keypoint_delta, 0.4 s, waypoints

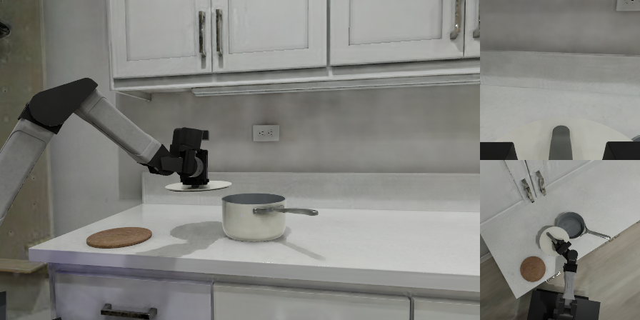R -130 117 944, 2 10 99, 100 1 -2, 19. Camera 283, 0 5 100, 100 1 0

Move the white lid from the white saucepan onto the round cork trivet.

R349522490497501497459501502
